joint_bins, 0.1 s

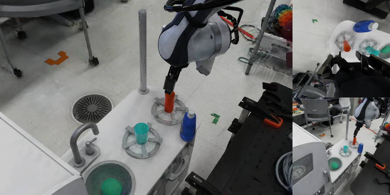R joints -18 59 2 -100 10 166 -46, 621 -169 140, 13 5 -99, -33 94 0, 61. Camera 257 404 814, 43 -52 -74, -77 -64 0

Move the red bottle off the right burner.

128 133 128 132 128 129 128 179
